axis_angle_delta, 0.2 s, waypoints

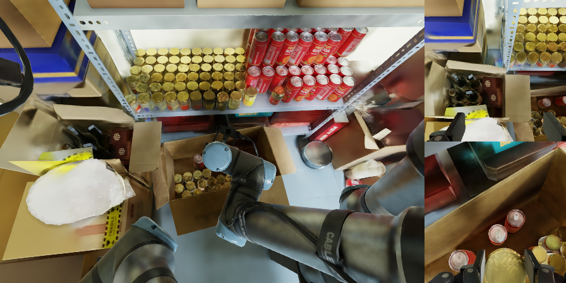R 419 -43 327, 41 -21 -89, -46 -89 0, 49. L 374 367 794, 49 2 -87, 2 -100 -1, 87. Camera 148 58 1026, 41 -8 -91, -9 -100 4

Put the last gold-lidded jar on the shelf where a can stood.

right position: -1.5 -2.5 6.5; rotation: 0.86 -0.47 0.19 0.2; gripper: 3.0
left gripper: 8.7
